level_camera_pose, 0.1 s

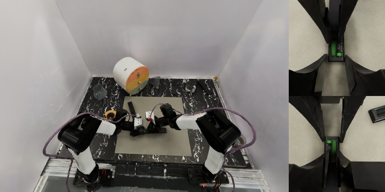R 5 782 346, -87 49 -3, -3 0 100, 16. L -32 795 340, 91 41 3, 3 1 -100, 33. Camera 817, -2 78 62, 100 3 0
R501695337413549497497500600016 L492699335591541503503501400033

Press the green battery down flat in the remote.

R501692337413549500498497600016 L492699335591541503503501400018
